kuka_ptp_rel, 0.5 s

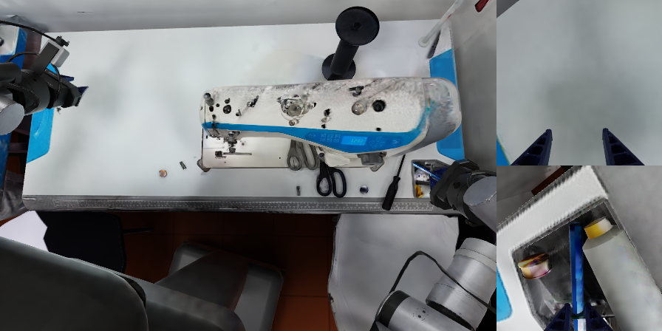R joints -26 -47 -7 -52 -55 62 -11, 419 -524 1, 35 -3 -94, -89 28 -35, 13. L joints -1 55 4 -111 43 68 92, 403 417 109, 54 4 -84, -28 -93 -22, 40. Camera 208 -150 843, 13 12 -98, 26 -96 -8

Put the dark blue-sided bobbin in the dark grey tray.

R: PTP_REL {A1 1.82, A2 -1.80, A3 -0.79, A4 -5.97, A5 -0.15, A6 3.79, A7 3.68}
R: GRIP(33.9)
L: GRIP(40.3)
